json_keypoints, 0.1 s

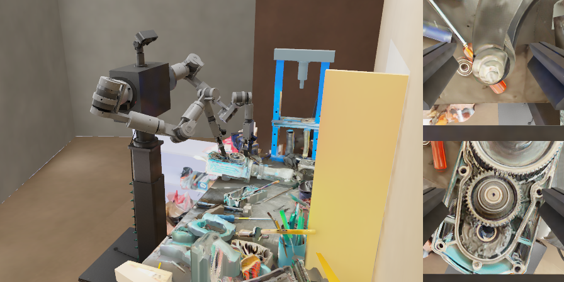R 346 137 170, 27 20 -94, 43 -90 -7, 74. L 447 290 102, 1 0 -100, -4 -100 0, 60. Camera 932 -1680 925, -32 88 -34, 94 34 0
{"right": {"points": [313.5, 112.9, 282.8, 326.2, 179.6, 173.2, 366.4, 94.7, 166.7]}, "left": {"points": [445.8, 290.0, 222.2, 444.9, 250.0, 102.1, 448.2, 330.0, 102.2]}}

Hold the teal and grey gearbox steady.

{"right": {"points": [317.4, 115.7, 272.3, 329.6, 182.2, 162.6, 370.2, 97.5, 156.1]}, "left": {"points": [445.7, 290.1, 219.7, 445.5, 270.6, 99.7, 447.0, 309.7, 99.7]}}
